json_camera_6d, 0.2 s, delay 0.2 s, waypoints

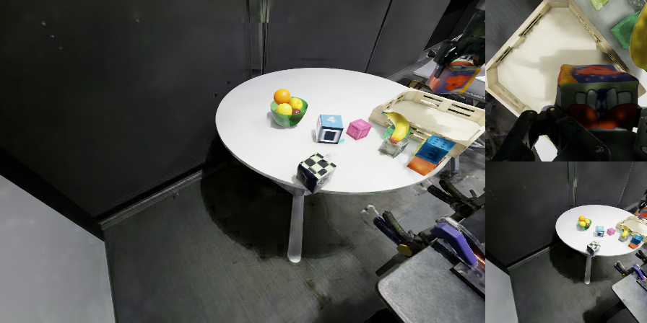R 669 -274 597, 9 70 71, -98 -7 19, 75. Camera 487, -8 -70 -71
{"arm": {"position": [0.669, -0.274, 0.597], "rotation": [-0.184, 0.710, -0.679, -0.979, -0.071, 0.192], "gripper": 0.075}}

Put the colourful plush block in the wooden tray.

{"arm": {"position": [0.692, -0.252, 0.645], "rotation": [-0.189, 0.714, -0.674, -0.979, -0.082, 0.188], "gripper": 0.034}}
